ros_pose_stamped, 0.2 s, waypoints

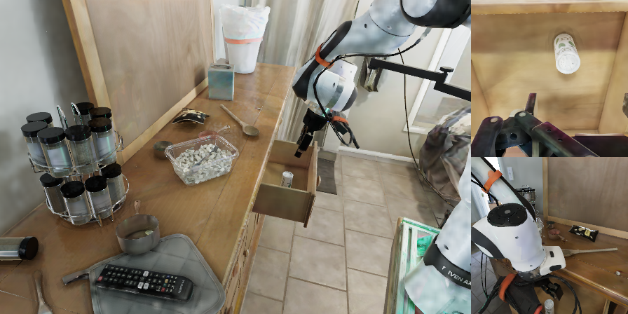R 461 -368 -48, 25 7 -97, -23 97 1, 88. Camera 235 601 516, 37 -76 -53, -88 -47 5
pose: {position: {x: 0.4610, y: -0.3683, z: -0.0478}, orientation: {x: -0.115, y: 0.985, z: 0.019, w: 0.131}}
gripper: {position: 0.0876}

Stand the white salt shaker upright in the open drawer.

pose: {position: {x: 0.4615, y: -0.3699, z: -0.0507}, orientation: {x: -0.115, y: 0.985, z: 0.019, w: 0.130}}
gripper: {position: 0.0872}
